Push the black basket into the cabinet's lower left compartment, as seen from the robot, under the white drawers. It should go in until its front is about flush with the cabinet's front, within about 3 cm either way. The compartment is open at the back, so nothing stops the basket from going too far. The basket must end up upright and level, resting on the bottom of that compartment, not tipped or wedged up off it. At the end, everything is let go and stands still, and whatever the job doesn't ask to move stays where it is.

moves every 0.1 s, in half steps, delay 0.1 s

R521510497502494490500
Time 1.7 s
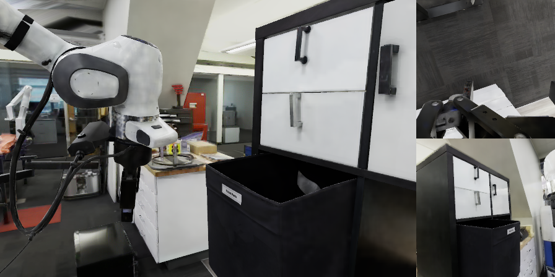C508 R458559380486598515479482596088e372455308

R543518493503488483500
R568530489504482471500
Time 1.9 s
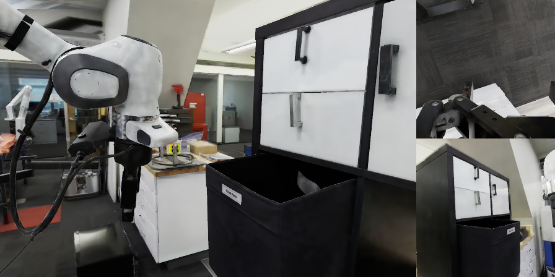C508 R460559381489598516477482596088e372455308

R585540484502478463500
R574536482502482468500
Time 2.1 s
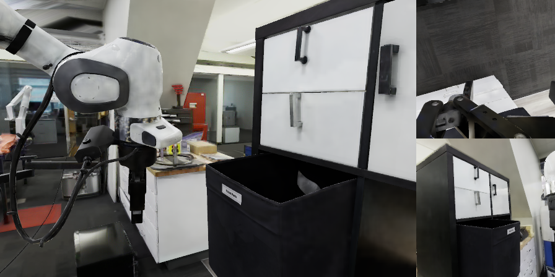C508 R466561380496599517471483594088e373454309

R575536486501482466500
R582534490501482464500
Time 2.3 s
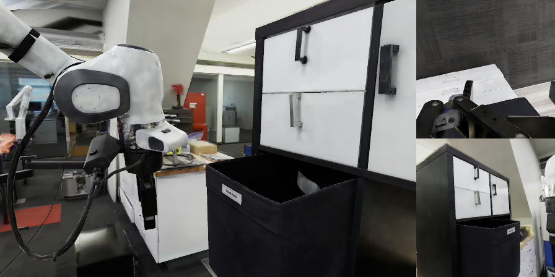C508 R471563380503598518466485593088e375454310

R573528491500484467500
R576530497501486466500
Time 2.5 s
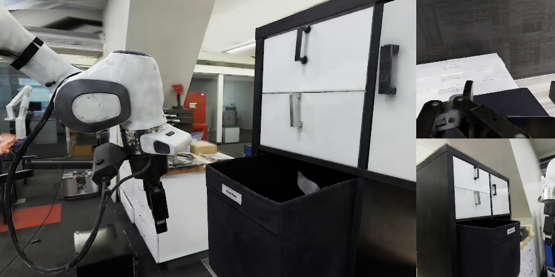C508 R477565380511598518461487591088e377454311

R583530502501488464500
R579528502501488464500
